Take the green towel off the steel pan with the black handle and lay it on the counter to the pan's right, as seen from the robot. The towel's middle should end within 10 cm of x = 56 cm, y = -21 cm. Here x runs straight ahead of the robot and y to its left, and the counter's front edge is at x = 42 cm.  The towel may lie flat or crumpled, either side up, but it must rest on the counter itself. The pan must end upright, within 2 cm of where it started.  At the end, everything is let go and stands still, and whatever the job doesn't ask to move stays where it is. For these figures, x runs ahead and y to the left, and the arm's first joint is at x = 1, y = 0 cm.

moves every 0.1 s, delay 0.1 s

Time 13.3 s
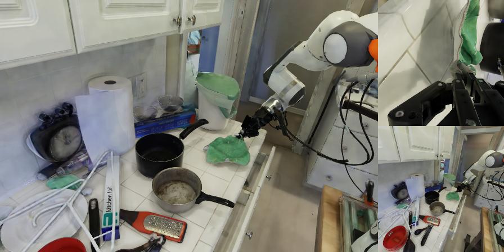C531 R566636456428557461449418475010e613517394

R497501506500500504490
R498502504
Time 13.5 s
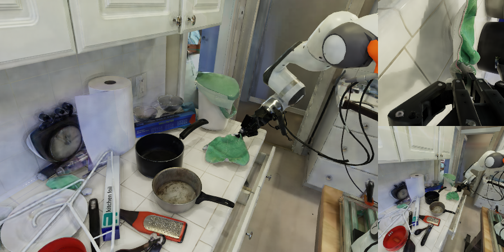C531 R565636457427556461450417474010e613518394

R499502502
hold
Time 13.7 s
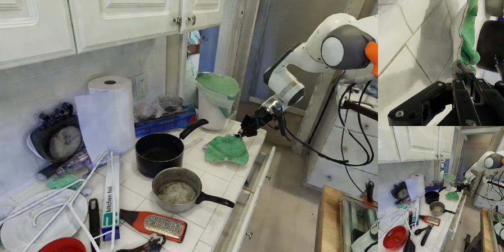C531 R565636458426555461452416474010e613519395

hold
hold
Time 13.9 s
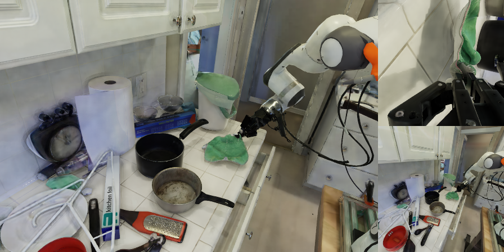C531 R565637458426554461452416474010e613520396

hold
hold
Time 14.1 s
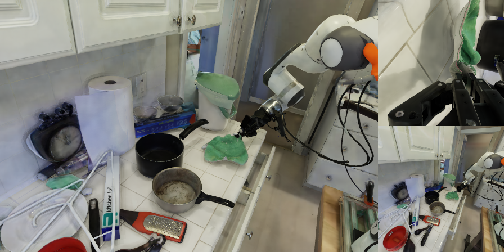C531 R565637458426554460452416474010e613520396

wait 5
R504497501500500500540
R506494502500500500540
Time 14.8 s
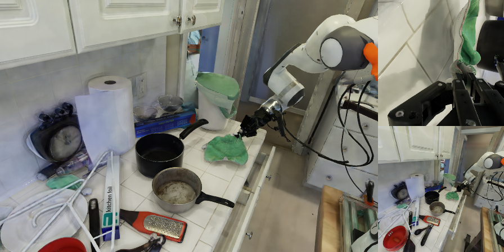C531 R565637458426554460452416474011e613520396

R516486507500500500540
R526479512500500500540
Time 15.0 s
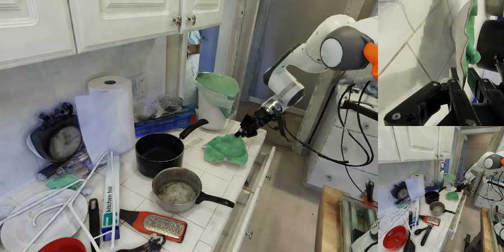C531 R565636458426554461452416474024e613520396

R536461513500499500540
R543448512499499499540
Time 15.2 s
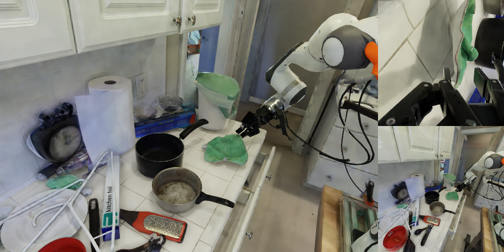C531 R568634460425553462453415474041e615519396

R537440505499499498540
R529438499499499497534
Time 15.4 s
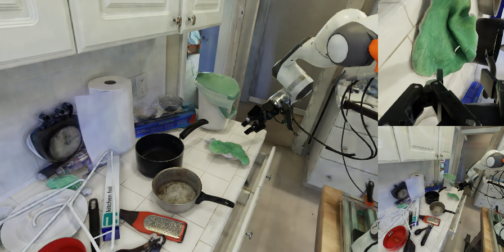C531 R574627463424553462454415474058e618516395

R516456494499499497526
R508476491499499497517
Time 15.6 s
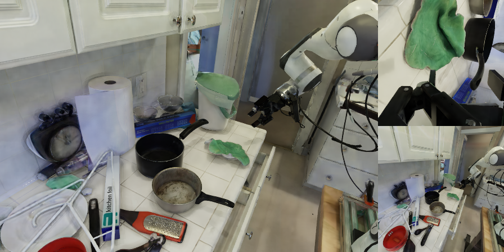C531 R578617464424553462454415474075e621512393

R504493489498499497509
R504503488497498497500
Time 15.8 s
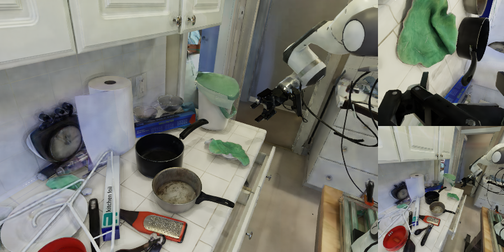C531 R578612465424553463454415473088e622510391

R504505489497498497500
R504504491498498497500
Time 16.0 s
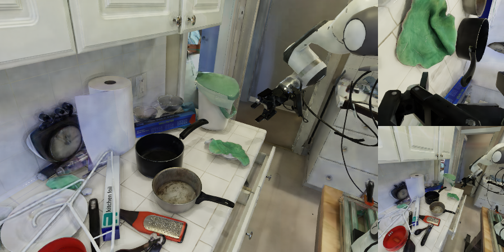C531 R578612464424553462454415474088e622509391

R503503494
R502501497
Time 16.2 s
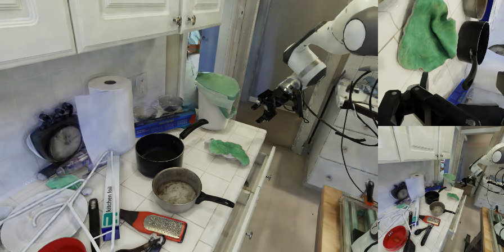C531 R579613462425554461453416474088e622509391

R502499499
R502499500
